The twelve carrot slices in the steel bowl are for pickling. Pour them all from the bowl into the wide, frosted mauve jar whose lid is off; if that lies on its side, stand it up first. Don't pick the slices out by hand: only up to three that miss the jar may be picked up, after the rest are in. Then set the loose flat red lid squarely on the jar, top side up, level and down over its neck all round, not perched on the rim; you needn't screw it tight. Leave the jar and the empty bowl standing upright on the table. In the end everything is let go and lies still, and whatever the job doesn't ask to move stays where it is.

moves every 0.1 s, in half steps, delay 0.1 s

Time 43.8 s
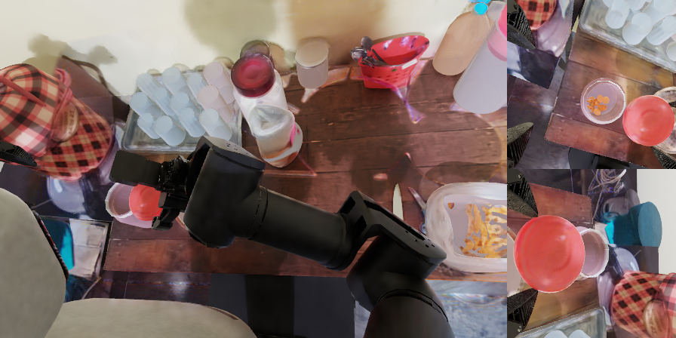C565 R406645292427568509512500599091e520616251 L349619296517599504526499403092e315556214

R493504507
R493506505
R490504501
R494502501
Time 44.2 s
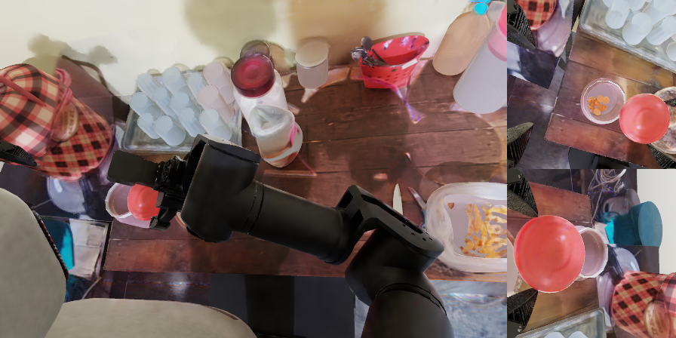C565 R405645292427568509512499599091e519615253 L349619296517599504526499403092e315556214

hold
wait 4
R482500503501502504500
R466500505499502508500
R445502500498500512500
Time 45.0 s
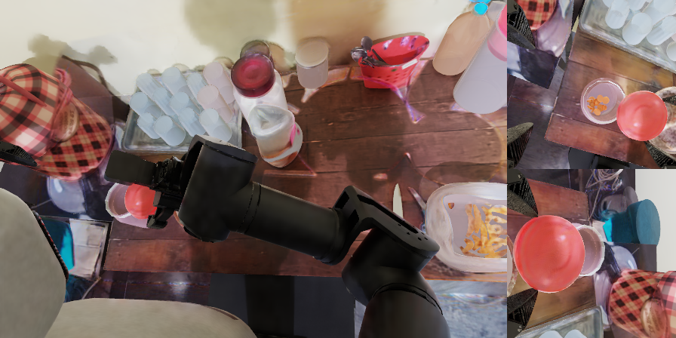C565 R401645294425566510513499599091e517616252 L349619296517599504526499403092e315556214

R434504503500502516500
R453506499500500512500
R461512497497500507500
R452510503499502506500
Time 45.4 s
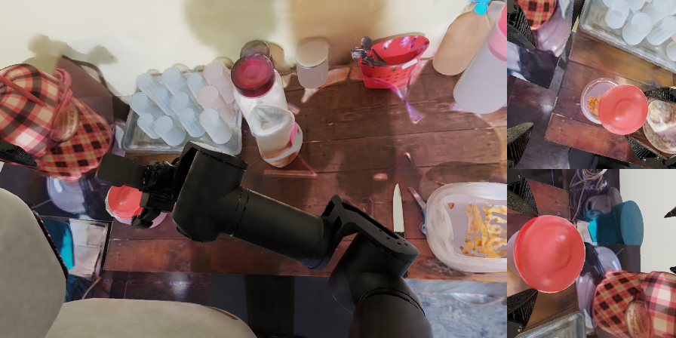C565 R391645295420559511514500599091e512618251 L349619296517599504526499403092e315556214

R455512498e479498507
R473518498e492494513
R488518504
R492512499
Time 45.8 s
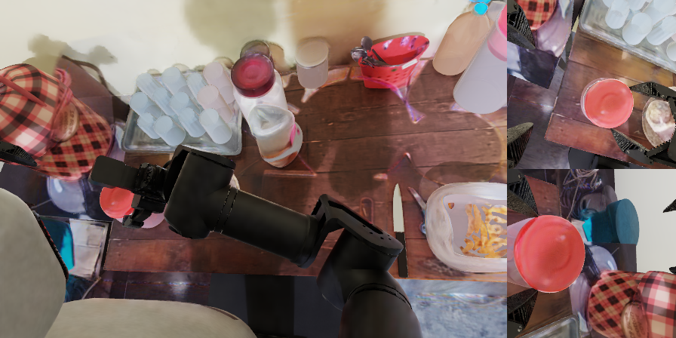C565 R384648295419557512514500599091e509617252 L349619296517599504526499403092e315556214

R492508499
R490504499
R494502499499500494500e491486523
R498504500498500488500e486478532
